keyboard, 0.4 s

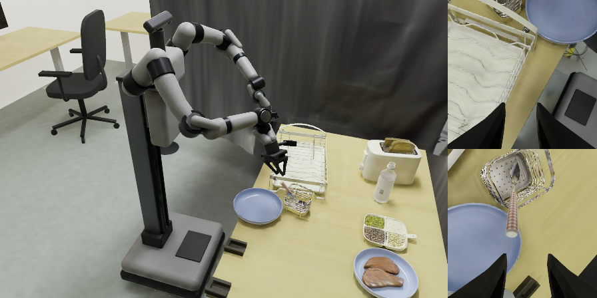R 226 875 1112, 33 89 -32, 45 -45 -77, 39. L 209 866 1375, 12 80 -59, -98 2 -17, 29. Base. Camera 1076, 0 56 83, 100 0 0

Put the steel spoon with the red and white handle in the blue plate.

R> d4 f11 w5 k1 e1 j2 L> d13 f1 w15 k1 q1 j1
